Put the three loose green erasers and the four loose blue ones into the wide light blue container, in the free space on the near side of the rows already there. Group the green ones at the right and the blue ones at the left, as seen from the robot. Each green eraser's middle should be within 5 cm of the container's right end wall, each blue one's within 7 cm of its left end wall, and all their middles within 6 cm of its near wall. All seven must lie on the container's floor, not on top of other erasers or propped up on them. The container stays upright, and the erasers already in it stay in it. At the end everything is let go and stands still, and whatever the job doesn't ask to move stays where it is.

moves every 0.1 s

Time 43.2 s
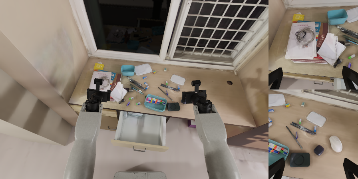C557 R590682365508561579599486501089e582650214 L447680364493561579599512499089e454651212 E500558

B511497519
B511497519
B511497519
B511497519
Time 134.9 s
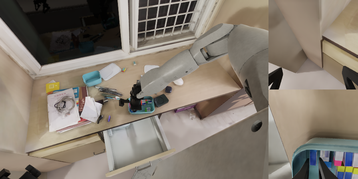C557 R499710339488599488493512599014e590588357 L369680245430560539556512582089e500651167 E443557

R502483509
R503480508501499500500
R503478512501495500518
R503477516501491500518
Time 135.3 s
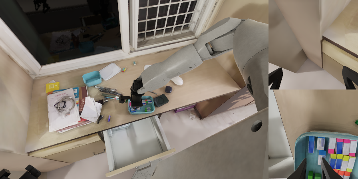C557 R500702341488598487490512599023e593583359 L369680245430560539556512582089e500651167 E443557

R503482525502487499509
R505487529503484499500
R506494531503483499500
R505497531502482499500
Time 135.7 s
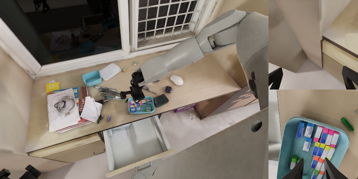C557 R503696351494599486464511593031e593577361 L369680245430560539556512582089e500651167 E443557

R504499532503482500500
R502499531503482500500e501502500
R503499529502482500500e502505498
R509504527502482499500
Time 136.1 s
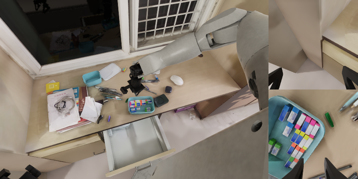C557 R502694364496599489440507580031e592577361 L369680245430560539556512582089e500651167 E443557

R516508524502482498500
R511505525502482499500
R504499529502482500500
R501497532502482501500e500505499
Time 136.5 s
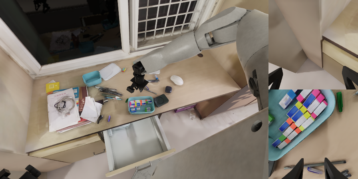C557 R508696373501599490421507561031e592576362 L369680245430560539556512582089e500651167 E443557

R502498530502482501500e501507498
R509505526502481500500
R517510522501481498500
R513507522501482498500
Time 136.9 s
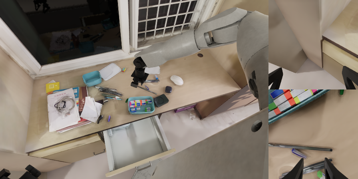C557 R511696384503600493407505537031e592577361 L369680245430560539556512582089e500651167 E443557

R506501526502482500500
R503500527502482501500
R503499528502482502500
R503500528502482501500e499506499
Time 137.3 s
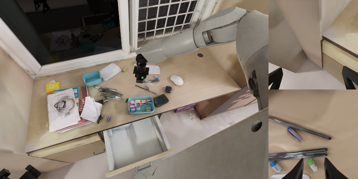C557 R512695396502600496401503511031e591576362 L369680245430560539556512582089e500651167 E443557

R506502526502482500500e499507498
R509506523501482501500
R512508521500481500500
R510505525501482500500
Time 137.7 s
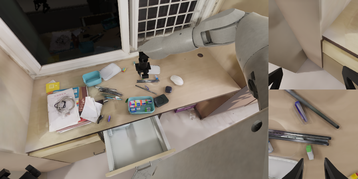C557 R516696406502600498401502483031e590578361 L369680245430560539556512582089e500651167 E443557

R505508525502484501500
R501510520501487501500
R501511512500491500500
R501513506500494500500
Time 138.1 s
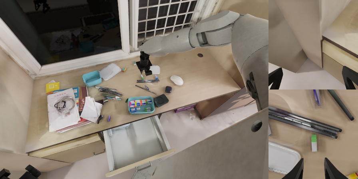C557 R517699413501600500405501467031e587580362 L369680245430560539556512582089e500651167 E443557

R500513504500496500500
R501513502
R502512501500498499500
R502511500500497499500
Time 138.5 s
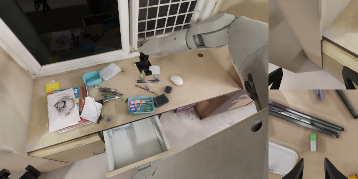C557 R516702415500600501407500464031e585581361 L369680245430560539556512582089e500651167 E443557

R503508499
R502508499
R502510499
R502511499
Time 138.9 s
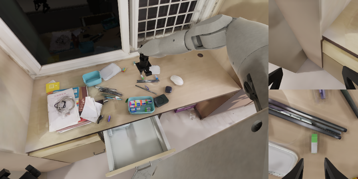C557 R516704416500600501407500463031e583583361 L369680245430560539556512582089e500651167 E443557

R502509497
R502506498
R502504499
R502503499
R502503499
R502503499
R502503499
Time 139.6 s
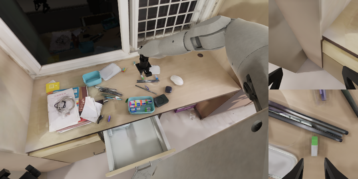C557 R517705415500600501407501463031e583583361 L369680245430560539556512582089e500651167 E443557

R501503499
R501502499
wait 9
R499504500
R499506500
R499509499
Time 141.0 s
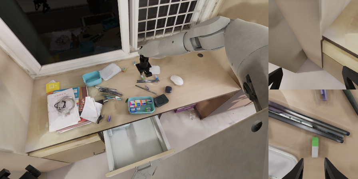C557 R517706415500600500407501463031e582584361 L369680245430560539556512582089e500651167 E443557

R499511498
R499513498500499501500
R499513499
R500509499
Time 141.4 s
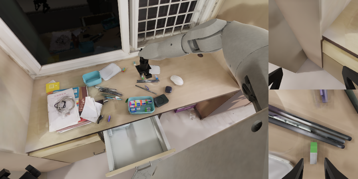C557 R517710415500600500408500462031e581586360 L369680245430560539556512582089e500651167 E443557

R500508500
R499508500
R499508500
R499508499
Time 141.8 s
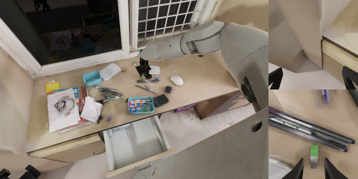C557 R517712415500600500408500462031e580587360 L369680245430560539556512582089e500651167 E443557

R500508500
R499507500
R500505500
R499503500
